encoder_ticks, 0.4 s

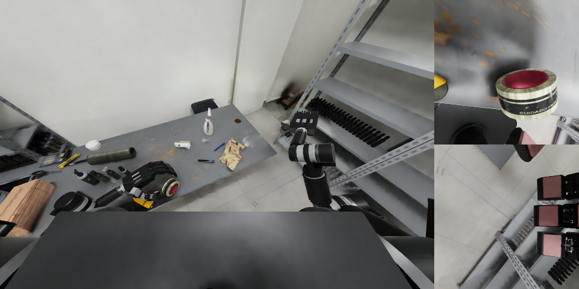R joints 130 -77 -110 -104 -39 73 18, 626 -487 322, 76 15 -63, 16 -99 -4, 40, tips -23 92 160, -33 131 159, -39 153 137, -35 171 109. L joints 94 51 97 93 43 43 90, 355 327 130, -29 -93 -22, -90 19 40, 103, tips -29 -94 163, 23 -204 204, 16 -228 178, 16 -247 147. Torso joints 10. Base. Camera 113 -3 867, 61 -1 -79, 0 -100 1
3522,1171,801,862,1600,2882,2258,40,-23,92,160,-33,131,159,-39,153,137,-35,171,109,3119,2628,3147,3103,2540,2534,3074,103,-29,-94,163,23,-204,204,16,-228,178,16,-247,147,10,0,0,2048

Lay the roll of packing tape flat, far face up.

3522,1171,801,862,1600,2882,2258,39,-23,93,160,-33,130,159,-40,153,136,-35,170,108,3084,2677,3153,2956,2527,2632,3171,117,-31,-92,164,54,-218,211,48,-244,186,47,-262,153,10,0,0,2048
